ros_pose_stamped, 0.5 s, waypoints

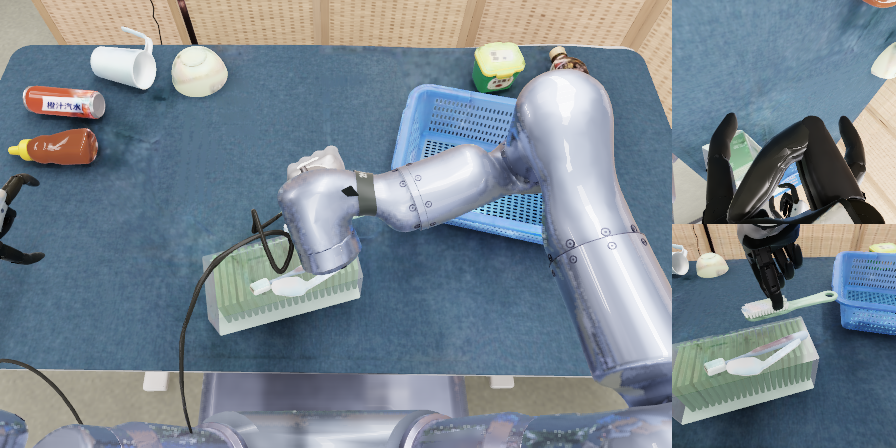R 349 14 143, -34 19 -92, 92 26 -28, 25, tips -28 98 110, -49 118 133, -46 76 90, -56 72 72, -63 75 50. L 348 435 158, 40 -53 -75, 89 5 45, 96, tips 30 74 132, 43 155 136, 39 78 82, 46 78 64, 56 80 46. Camera -2 -6 795, 47 -1 -88, -2 -100 0
right_pose: {position: {x: 0.3494, y: 0.0142, z: 0.1434}, orientation: {x: -0.608, y: -0.769, z: 0.029, w: 0.197}}
right_gripper: {position: 0.0250}
right_thumb: {thumb_x: -0.0285, thumb_y: 0.0977, thumb_z: 0.1098}
right_index: {index_x: -0.0493, index_y: 0.1185, index_z: 0.1335}
right_middle: {middle_x: -0.0457, middle_y: 0.0757, middle_z: 0.0897}
right_ring: {ring_x: -0.0560, ring_y: 0.0723, ring_z: 0.0722}
right_little: {little_x: -0.0633, little_y: 0.0747, little_z: 0.0504}
left_pose: {position: {x: 0.3476, y: 0.4350, z: 0.1577}, orientation: {x: 0.689, y: 0.631, z: -0.033, w: 0.355}}
left_gripper: {position: 0.0960}
left_thumb: {thumb_x: 0.0304, thumb_y: 0.0741, thumb_z: 0.1319}
left_index: {index_x: 0.0434, index_y: 0.1554, index_z: 0.1355}
left_middle: {middle_x: 0.0386, middle_y: 0.0782, middle_z: 0.0825}
left_ring: {ring_x: 0.0463, ring_y: 0.0783, ring_z: 0.0636}
left_little: {little_x: 0.0564, little_y: 0.0804, little_z: 0.0463}

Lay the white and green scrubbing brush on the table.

right_pose: {position: {x: 0.3572, y: 0.0061, z: 0.1474}, orientation: {x: -0.607, y: -0.769, z: 0.028, w: 0.195}}
right_gripper: {position: 0.0147}
right_thumb: {thumb_x: -0.0287, thumb_y: 0.0975, thumb_z: 0.1102}
